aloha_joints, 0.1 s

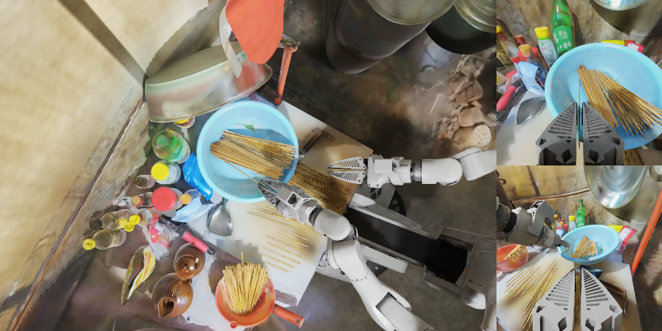R joints -115 -38 0 -155 42 -37 -22, 415 -112 163, 83 32 -46, 31 -95 -9, 12. L joints 59 1 23 -116 -42 74 48, 602 20 114, 72 -11 -68, -18 -98 -3, 11. Camera 640 61 1379, 3 -6 -100, -92 -40 0
[1.031, 0.019, 0.405, -2.019, -0.738, 1.297, 0.830, 0.09, -2.009, -0.664, 0.004, -2.704, 0.733, -0.638, -0.386, 0.10]

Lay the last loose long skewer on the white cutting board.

[1.024, 0.046, 0.428, -1.973, -0.720, 1.238, 0.795, 0.10, -2.009, -0.664, 0.004, -2.704, 0.733, -0.638, -0.386, 0.10]
